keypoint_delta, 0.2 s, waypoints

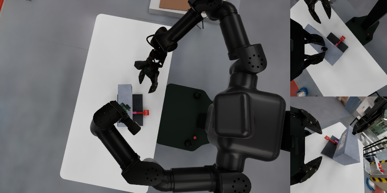R 0 1073 153, -32 64 -70, -53 49 69, 94. L -113 980 15, 0 100 1, -73 1 -68, 29. Camera 1193, 1 99 11, 100 -1 0

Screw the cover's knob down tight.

R500500500498503503503498497 L501499500498501494501501505
